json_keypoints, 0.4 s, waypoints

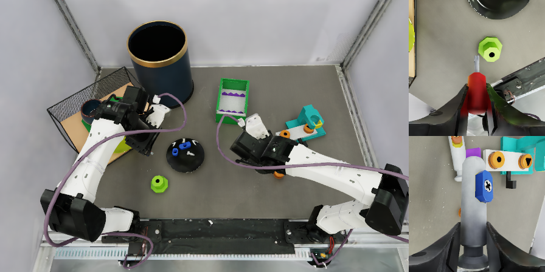R 224 -155 163, 69 -20 -70, 22 -86 46, 32. L 222 245 192, 21 -17 -96, -56 -83 2, 22. Camera -157 31 965, 48 3 -87, 1 -100 -3
{"right": {"points": [141.2, -131.5, 246.5, 217.9, -132.6, 150.6, 229.5, -177.3, 174.5]}, "left": {"points": [197.4, 264.7, 307.9, 210.6, 227.3, 192.7, 233.9, 261.9, 191.7]}}

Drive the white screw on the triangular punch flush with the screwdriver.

{"right": {"points": [152.5, -143.5, 261.8, 227.4, -150.6, 167.7, 230.1, -169.5, 173.5]}, "left": {"points": [193.6, 277.2, 303.1, 218.3, 255.9, 187.2, 226.6, 274.1, 187.3]}}
